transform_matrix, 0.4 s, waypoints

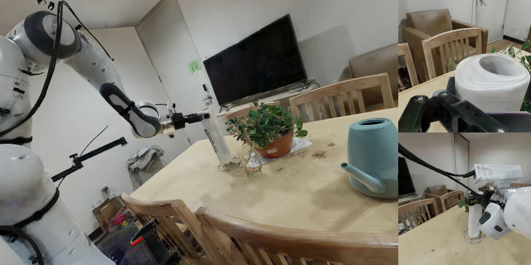R 657 210 281, 90 -37 -21, -38 -93 0, 80. Camera 159 -549 426, 47 85 -22, 75 -52 -40
matrix: 0.200 -0.379 0.903 0.657 -0.077 -0.925 -0.371 0.210 0.977 0.004 -0.214 0.281; gripper: 0.080

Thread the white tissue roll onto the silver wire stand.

matrix: 0.197 -0.383 0.903 0.666 -0.081 -0.924 -0.374 0.213 0.977 0.000 -0.213 0.261; gripper: 0.039
